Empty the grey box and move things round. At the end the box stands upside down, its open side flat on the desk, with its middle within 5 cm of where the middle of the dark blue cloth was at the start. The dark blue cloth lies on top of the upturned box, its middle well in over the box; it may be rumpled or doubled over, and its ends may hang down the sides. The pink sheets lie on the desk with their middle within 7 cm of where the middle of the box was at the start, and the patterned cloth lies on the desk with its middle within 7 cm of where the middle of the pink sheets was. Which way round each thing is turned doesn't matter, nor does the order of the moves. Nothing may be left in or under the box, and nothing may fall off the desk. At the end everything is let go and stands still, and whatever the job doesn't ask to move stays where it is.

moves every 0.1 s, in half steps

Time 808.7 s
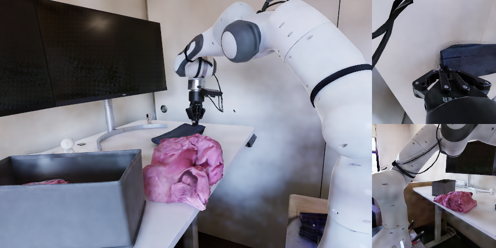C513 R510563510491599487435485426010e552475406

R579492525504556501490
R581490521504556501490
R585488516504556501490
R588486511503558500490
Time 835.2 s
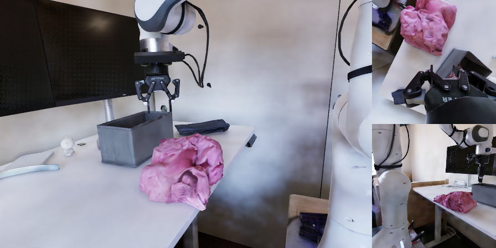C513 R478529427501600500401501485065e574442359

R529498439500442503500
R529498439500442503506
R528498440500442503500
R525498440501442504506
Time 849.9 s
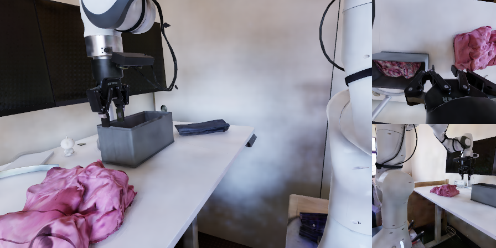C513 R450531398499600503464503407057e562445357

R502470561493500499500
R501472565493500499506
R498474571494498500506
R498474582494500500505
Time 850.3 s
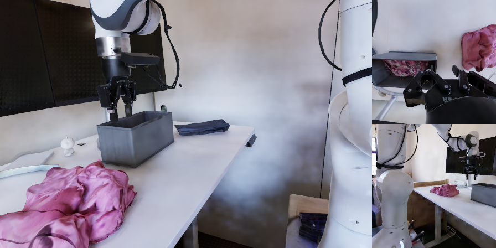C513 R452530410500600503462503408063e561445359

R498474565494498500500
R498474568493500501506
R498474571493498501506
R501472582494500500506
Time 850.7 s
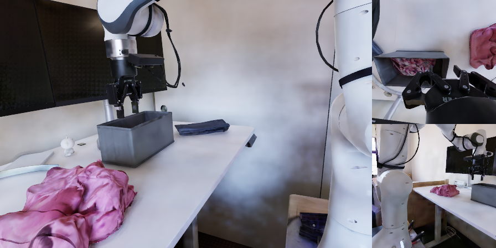C513 R455530422500600503460502408069e559447362

R498472565494498500500
R496474569494500500506
R495474574493498501506
R498474585493500501505
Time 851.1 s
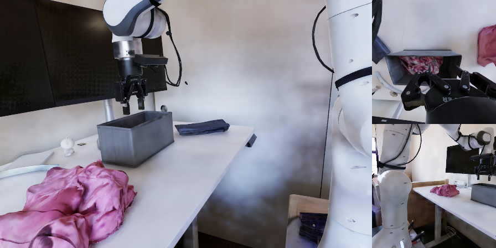C513 R457529433500600502459502409076e556448366

R495474568493498501500
R496474572494498500506
R494472575496498501506
R494472581496500501506
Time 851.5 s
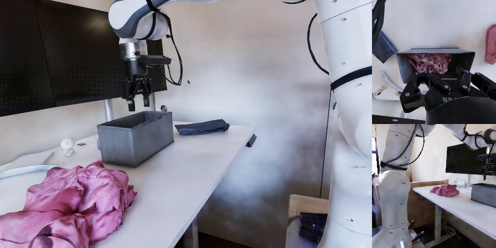C513 R459529445501600502458502409082e553451370

R493472567
R493474561494498503506
R491474552494498503506
R490474547496496501505
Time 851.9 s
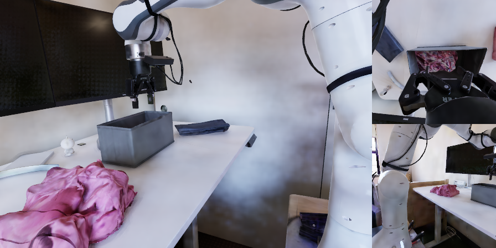C513 R460529453501600502456502410088e550453374

R490474541
R489474534496496501500
R487474527494498503500
R487474524494498503500
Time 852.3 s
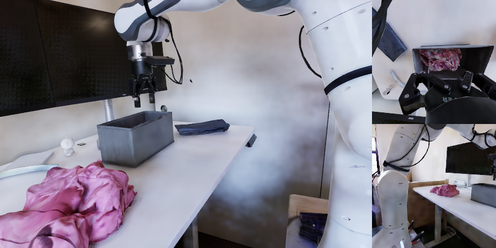C513 R461529459501600502456502410088e548456376

R489474523494496503500
R490474521496496501500
R490474521496496501500
R489474514497496503500
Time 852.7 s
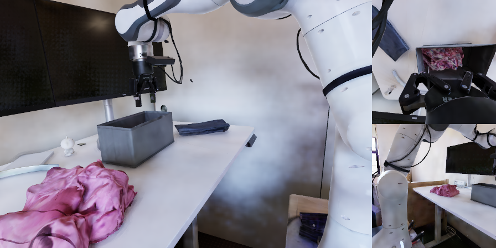C513 R461529462502600501455502411088e547457378

R489474509496496504500
R489474503496496504500
R489474500496496504500
R489474500497496503500
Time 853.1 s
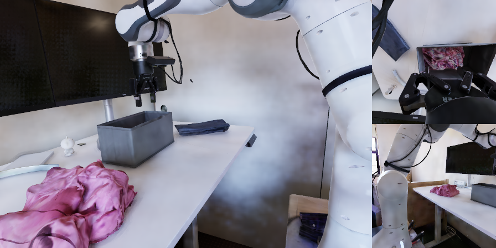C513 R461529463501600501455502411088e547458379

R489474500497496503500
R490478501
R492484503
R494492503
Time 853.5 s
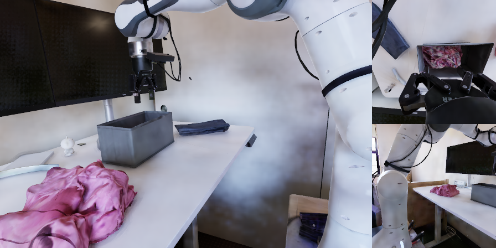C513 R460526463500600500457500410088e546458379

hold
hold
hold
hold
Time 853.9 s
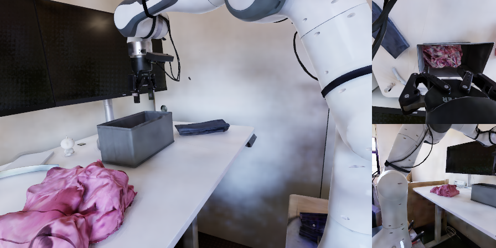C513 R459526463500600500457500410088e546459380

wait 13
R507530499500498500500
R511560500
R516588501
R511576503
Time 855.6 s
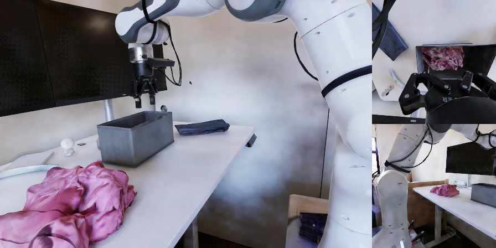C513 R461532463501600499457500410088e546459380

R509582503
R503584503
R500582503
R499592501
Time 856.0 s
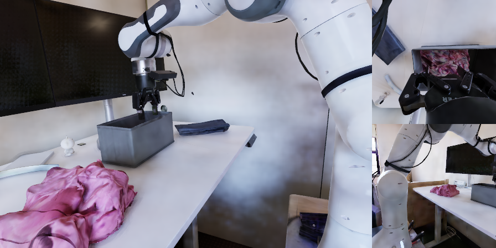C513 R462543463502600499457500410088e545459380

R494600503
R492594503
R492588503
R490580501501496504500
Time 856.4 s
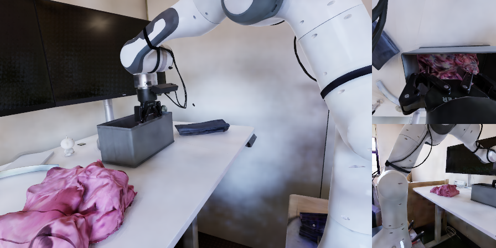C513 R463555463502600499457500410088e544460381

R494568500501496504500
R499560496500496506500
R499556496500496506500
R499556496500496506500
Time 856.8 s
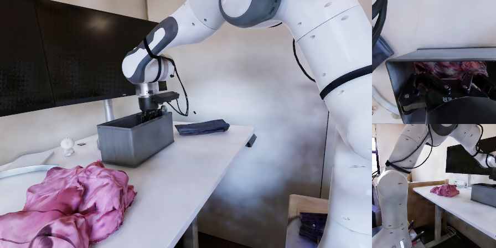C513 R464562463502600499457500410088e543461381

R497542497
R497538497
R499534496500498503485
R499534496500498503485
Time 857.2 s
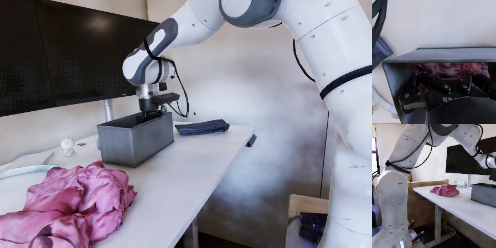C513 R464563463501600500457500410081e543461381

R499532496500498503473
R499536493499498501483
R500536492499498501470
R500534492499498501475
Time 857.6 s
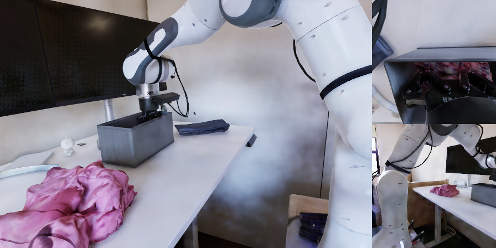C513 R464563463501600500457501410068e543461381

R500534492499498501462
R499534493499498501462
R499534493499498501460
R499534493
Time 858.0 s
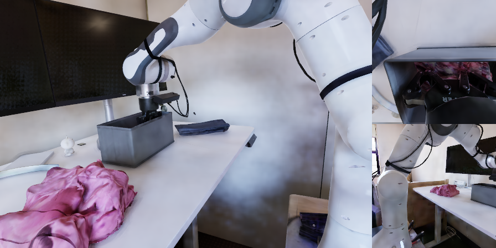C513 R463563463501600500457501410067e543461381

R499534493
R500532494
R500532494
R500532494
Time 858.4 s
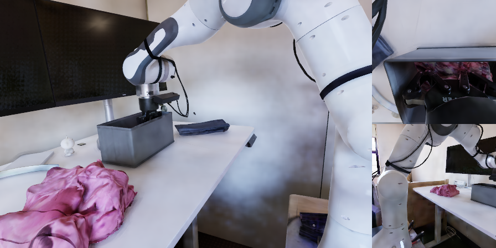C513 R463563463501600500457501410067e543461381

R500492494
R500450494
R501410493
R501376493
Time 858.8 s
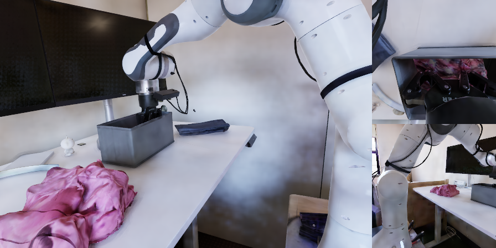C513 R463559463500600500457500410067e544460381

R501356496
R503350500
R504354504
R506360508
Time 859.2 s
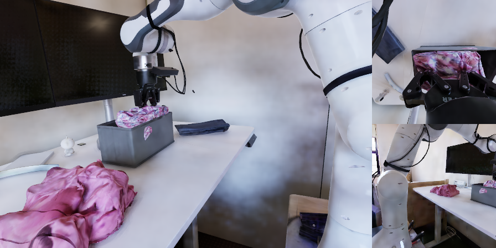C513 R463535461498600498458498409067e548456378

R506364511
R504366513
R503364514504500496490
R504364516504502496490
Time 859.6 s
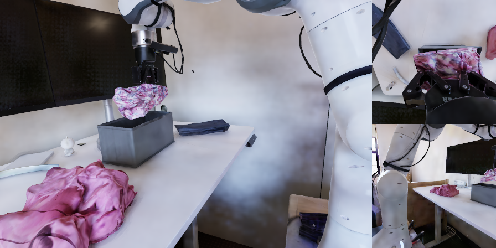C513 R463515460498600498459497409067e549455378

R502404518504502496490
R499446521504502496490
R495486523504502496490
R493508524503502494490
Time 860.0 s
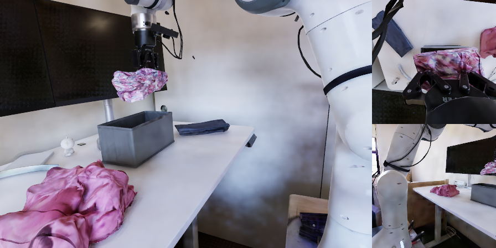C513 R464504460498600498459497409067e549456378

R495512523503502494490
R496508521503504494490
R496502518
R496496510
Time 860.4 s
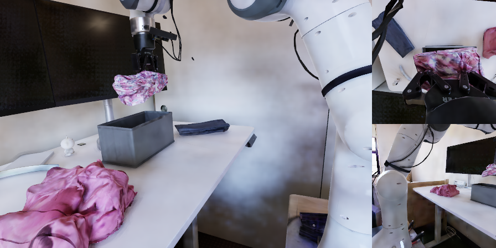C513 R464507463500600499458499409067e547458380

R497494503
R499494499
R501496496
R501498496
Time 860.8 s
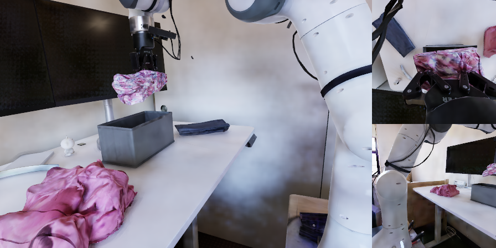C513 R463506463500600500458500409067e546459381

R503502497
R503502497
R503502497
R503502497
R503502497
R503502497
R503502497
R503502497
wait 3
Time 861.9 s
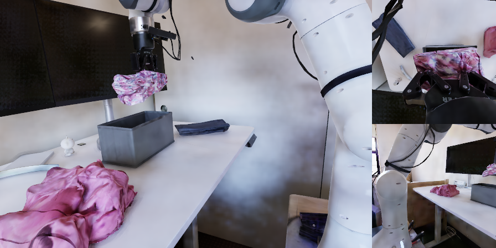C513 R463506463501600499458500409067e547459381

hold
hold
hold
hold
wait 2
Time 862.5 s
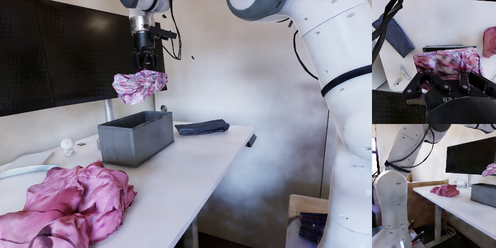C513 R464506463501600499458499409067e547458381

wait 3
R497500503
R497500503
R514500477
R531500452
R548498429
